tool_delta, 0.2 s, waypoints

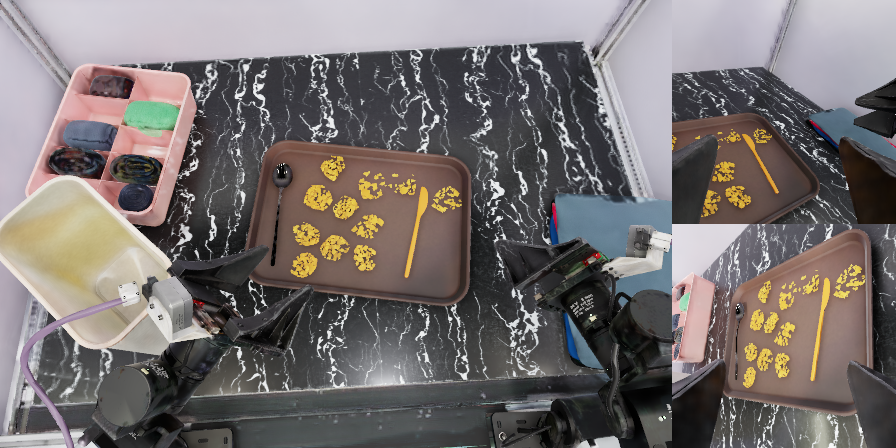R 256 648 215, -28 28 92, 70 71 0, 86. L -77 572 166, 61 -27 74, 67 -33 -67, 86. Camera 856, -1 93 37, 100 1 0

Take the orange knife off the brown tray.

R498499508496497498460 L494491505505495501460
